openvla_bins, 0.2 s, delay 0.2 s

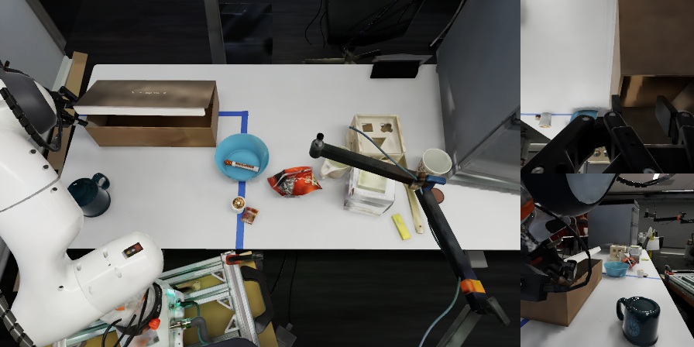R -555 -177 1056, 70 32 64, 0 -89 45, 39. Camera 1012, 0 -45 -89

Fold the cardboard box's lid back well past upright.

131 110 118 127 120 110 102
